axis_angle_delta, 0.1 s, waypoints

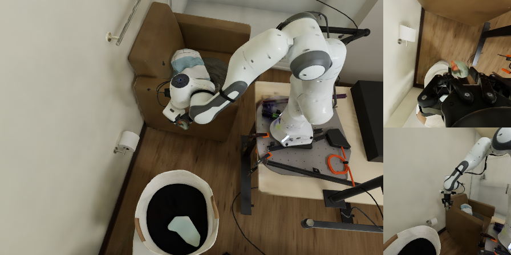R 532 56 115, 0 -1 -100, -99 -15 0, 53. Camera 439 621 1191, 4 -45 -89, -100 -9 0

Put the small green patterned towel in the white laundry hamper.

position: -1.7 9.3 0.2; rotation: 0.04 0.04 1.00 6.9; gripper: 1.5
